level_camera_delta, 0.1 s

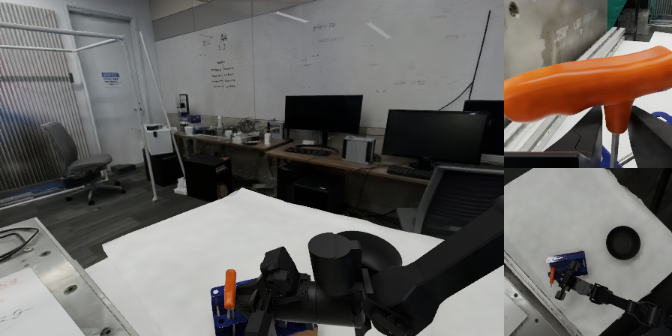R -44 344 329, -94 20 29, 30 4 95, 11. Camera 475, -1 32 95, 100 3 0

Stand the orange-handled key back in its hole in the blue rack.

R500505500502501499489
